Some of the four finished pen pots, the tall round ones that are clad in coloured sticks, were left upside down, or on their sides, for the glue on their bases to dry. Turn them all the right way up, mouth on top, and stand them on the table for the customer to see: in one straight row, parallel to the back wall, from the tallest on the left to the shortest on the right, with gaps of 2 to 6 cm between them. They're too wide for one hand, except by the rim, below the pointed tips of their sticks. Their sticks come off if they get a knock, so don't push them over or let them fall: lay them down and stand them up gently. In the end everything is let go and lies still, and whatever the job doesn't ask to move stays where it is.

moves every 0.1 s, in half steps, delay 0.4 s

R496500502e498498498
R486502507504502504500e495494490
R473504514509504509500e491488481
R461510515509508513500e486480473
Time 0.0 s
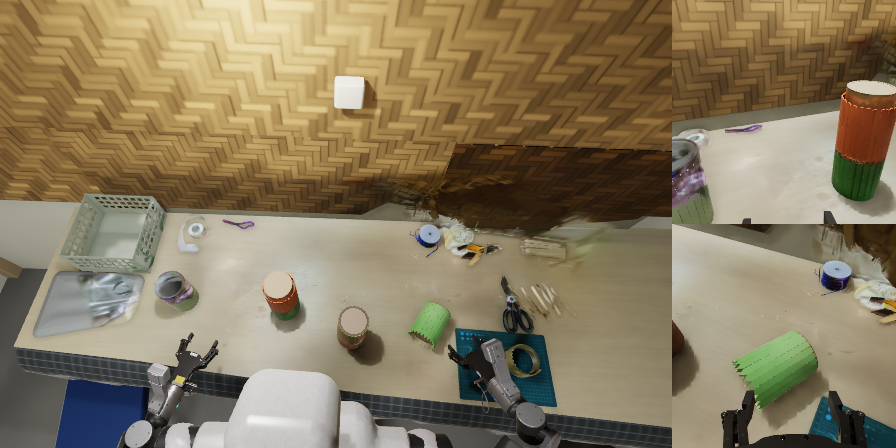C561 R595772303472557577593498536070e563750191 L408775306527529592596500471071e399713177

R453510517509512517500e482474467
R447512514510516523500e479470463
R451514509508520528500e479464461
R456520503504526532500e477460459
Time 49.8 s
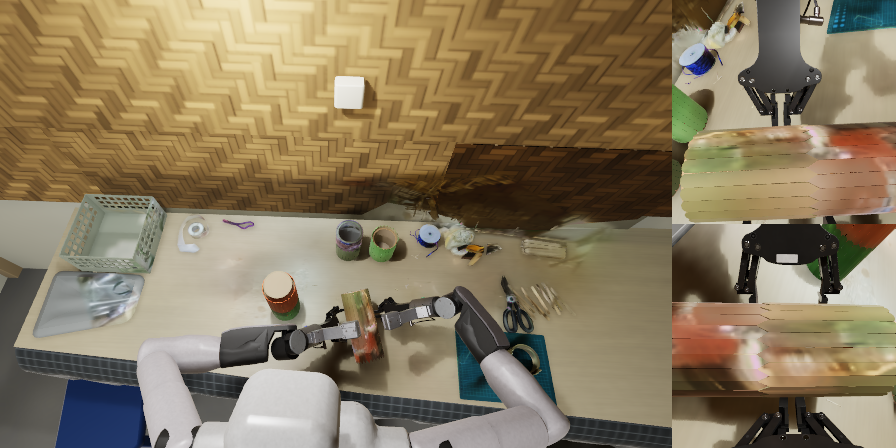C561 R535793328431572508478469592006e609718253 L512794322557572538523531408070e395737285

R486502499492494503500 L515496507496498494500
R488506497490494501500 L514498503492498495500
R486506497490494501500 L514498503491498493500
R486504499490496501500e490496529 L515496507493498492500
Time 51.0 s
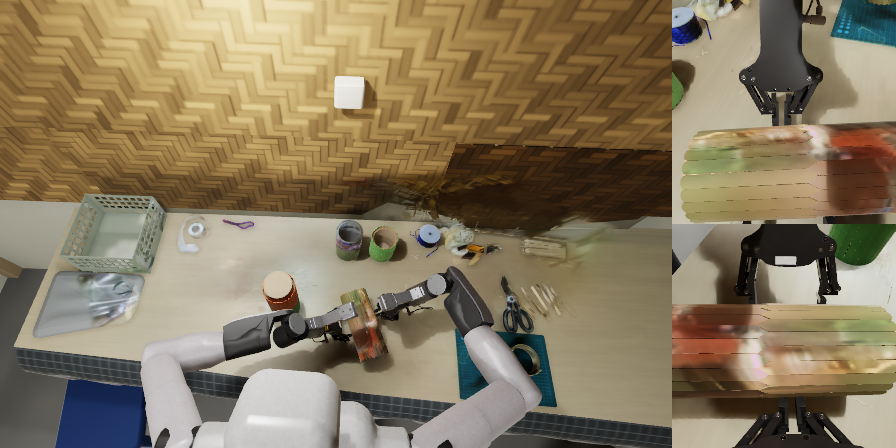C561 R536800330436575486472493596006e602723267 L513801323561576524530506405070e396739285

R488502499496496500500 L515492507
R488502497494496502500 L514492505498500494500
R488504495494496502500 L514494503498498494500
R488502497496496502500e491490521 L514494505498498494500
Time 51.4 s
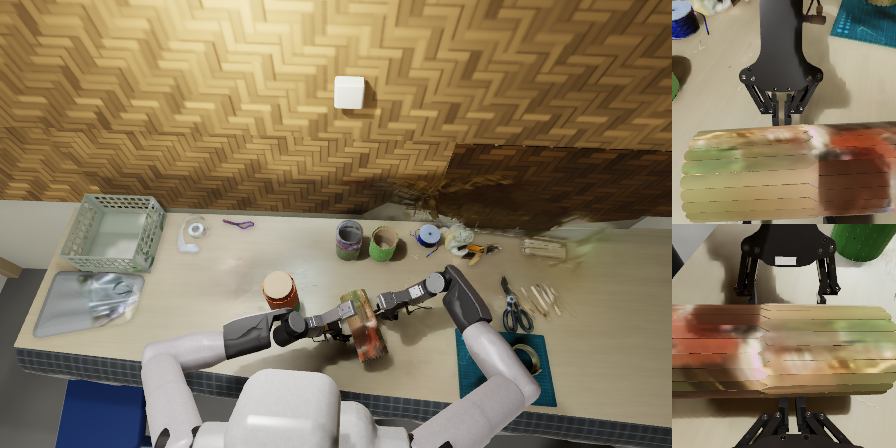C561 R536801330436575484471496596006e601722270 L513802322561576522530503405070e397740285

R488500495e495484518 L514490505
R488496497 L513486507
R488494497 L513484507
R486494497 L513484507
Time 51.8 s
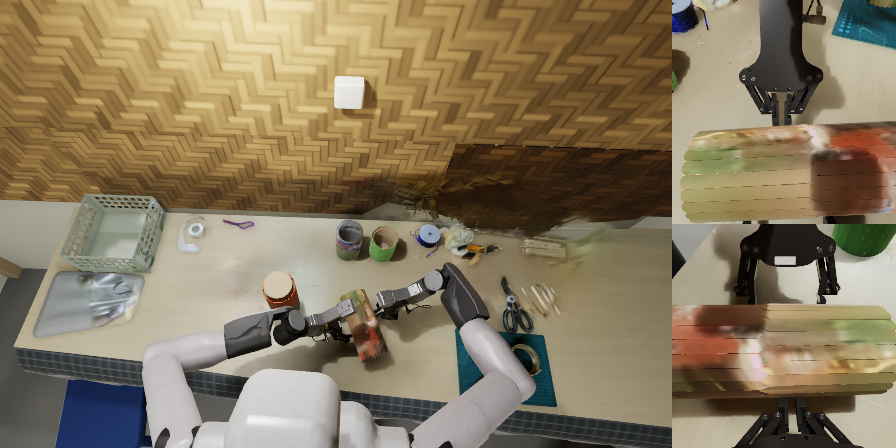C561 R536803330437575481471500596006e599722272 L514804322561576520531500405070e397740285

R486494495 L513484507
R486494495 L512486505
R486494495 L512486505
R486494495 L512484505
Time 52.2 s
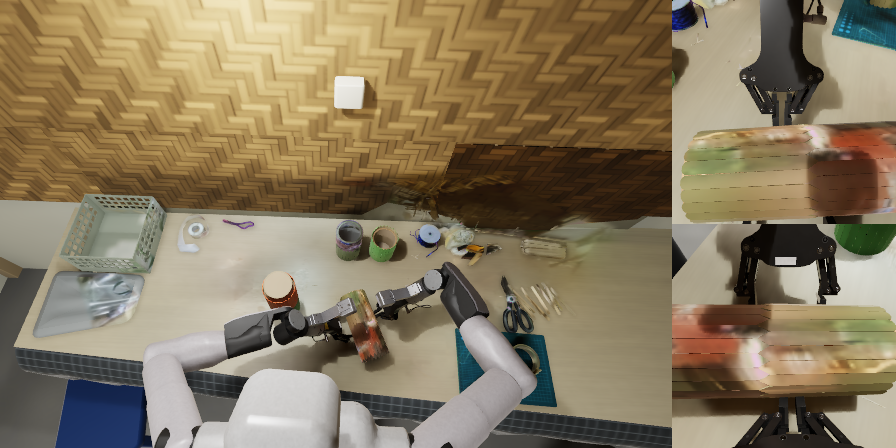C561 R536803330437575480470500596006e599720274 L514804322562576520532499405070e397740284

R486494495 L512484505
R486498495 L512488505
R486502495 L512492505
R486502495 L512494505
R487504493 L512494503
R487506493e495490512 L512494503
R487506493e495486514 L512494503
R487502493 L514494505
R500500500500500500500 L500500500500500500500
R500500500 L500500500
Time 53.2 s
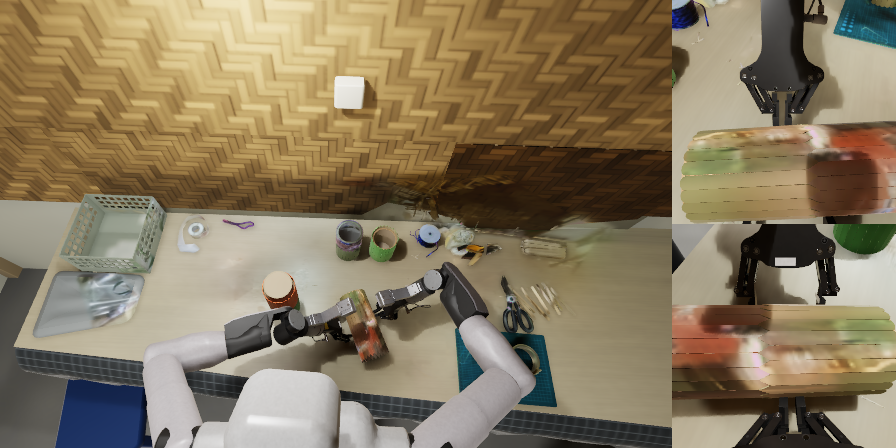C561 R536805330437575481471500596006e599721274 L514806323562576520532499405070e397740284

hold
hold
hold
R504498502 L496498498
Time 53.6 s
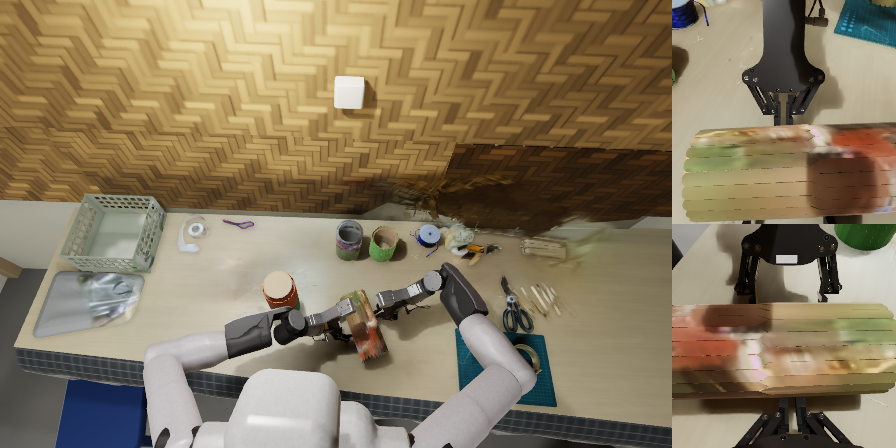C561 R536806330437575481471500596006e599719276 L514806323562576520532499405070e397741284

R512498505 L488498497
R516490499500500500539 L483496493504502500500
R514478495500500500539 L483494489508502499500
R516472493500500500526 L483494485508502501500
R514472493502500500507e515470491 L481494483508504501500
R513472491e517468491 L481494483510504501500
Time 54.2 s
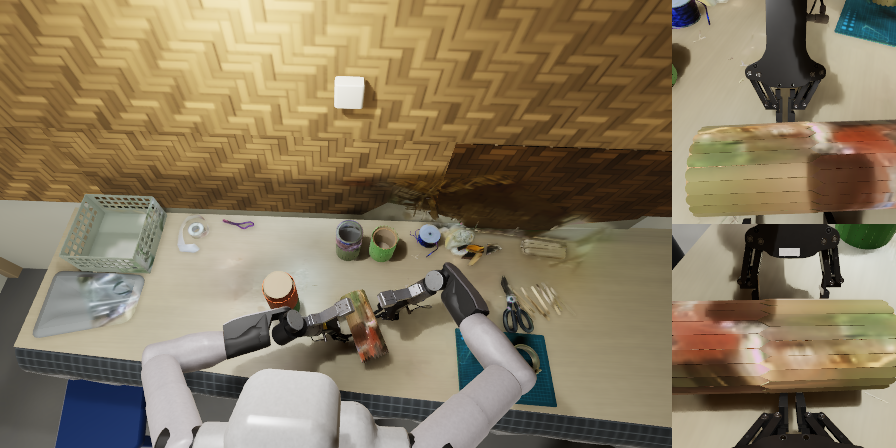C561 R538806330437575480470500596013e599719275 L512806323562576521532500405070e396740284

R517472491 L481494485508502501500
R512480497 L489498487
R510482495 L489498491506502500500
R511476491 L487496491512504499500
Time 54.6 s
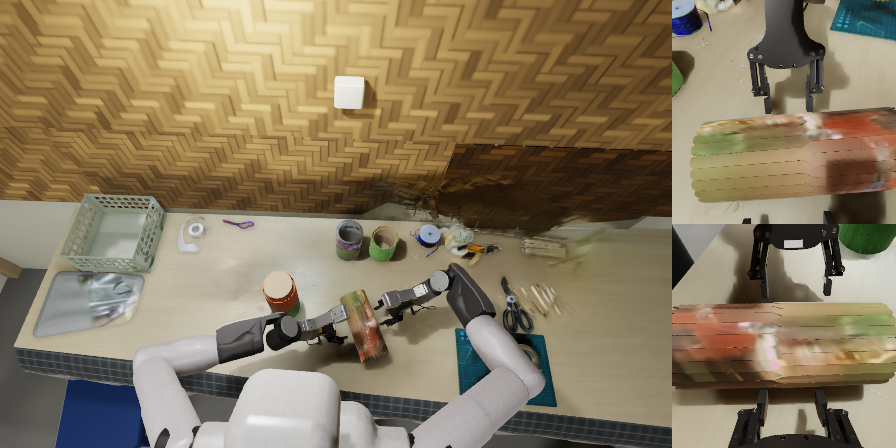C561 R540801328437575480470500595045e602715273 L508804321562574526530508405070e392738281

R515472491 L483496487512504501500
R514472493 L483498485510504501500
R512474493e509474491 L485498487508504501500
R512476493e510472493 L487498489508502501500
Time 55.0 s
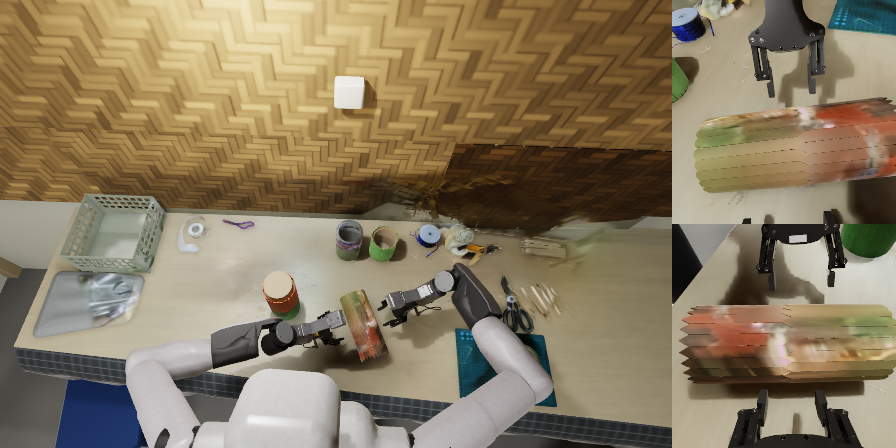C561 R542797327437575480470500595045e604712271 L506803320562573528529512405070e389737280

R512480495 L489496491508502499500
R510480497 L489498489506502500500
R508482493 L487500491506502502500
R508484495 L491498491506502500500
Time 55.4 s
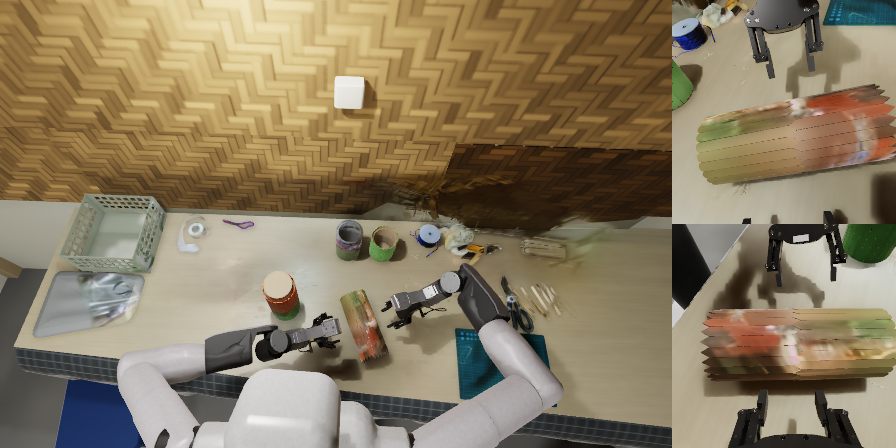C561 R545793324437575480470500596045e606709268 L503802319562571533527520406070e386735278

R508486495 L491498493504502500500
R506486498 L491500493504502502500
R506486498e504482498 L493498492
R504486498e502480500 L496498494504502500500
